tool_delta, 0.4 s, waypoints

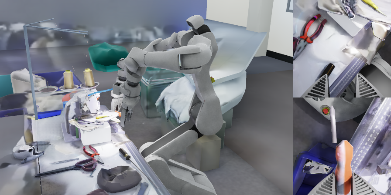R -211 820 1976, -24 97 8, -65 -9 -76, 28. L -108 682 1508, -17 95 27, 44 -17 88, 49. Base. Camera 871, 0 34 94, 100 0 0

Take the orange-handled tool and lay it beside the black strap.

R579529440510508499473 L500500500500500500501 B500500500
